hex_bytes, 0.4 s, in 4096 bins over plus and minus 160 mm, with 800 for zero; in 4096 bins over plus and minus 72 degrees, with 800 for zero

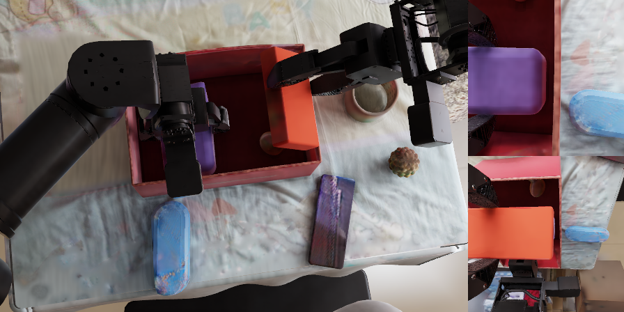R 73 808 255, -71 70 -8, -69 -72 -8, 68. L -78 983 230, 0 100 0, -99 0 -13, 82. Camera 1014, 0 98 19, 100 0 0

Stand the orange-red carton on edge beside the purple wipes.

8008008008008008006808008066698008008001C3
